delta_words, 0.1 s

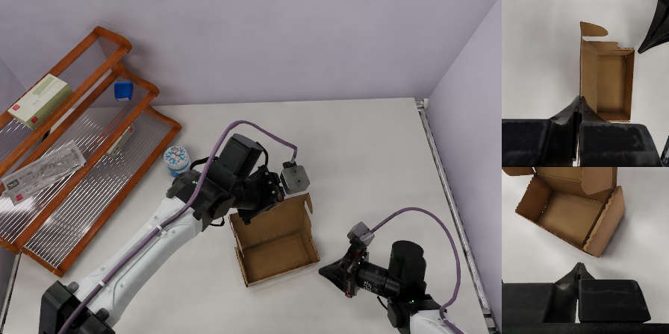R 180 872 185, -80 40 45, 60 38 71, 0. L 44 736 291, 66 72 22, 30 1 -95, 2. Camera 918, 1 89 46, 100 -1 0

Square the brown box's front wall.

R left 9 up 2 near 2 tipaway 1 ccw 4 tipleft 3 L right 0 tipaway 0 close 2
